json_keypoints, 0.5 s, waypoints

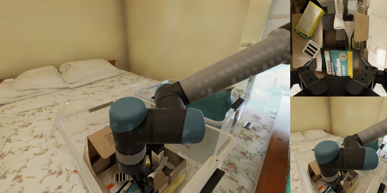R 428 601 132, 12 -10 -99, -99 -5 -11, 85. Camera 187 765 561, 68 -60 -42, -67 -74 -1
{"arm": {"points": [414.3, 612.7, 250.5, 480.4, 603.4, 137.8, 376.5, 597.8, 126.0]}}

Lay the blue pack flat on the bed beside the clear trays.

{"arm": {"points": [423.8, 614.7, 230.8, 491.7, 605.2, 119.2, 388.1, 599.5, 105.7]}}
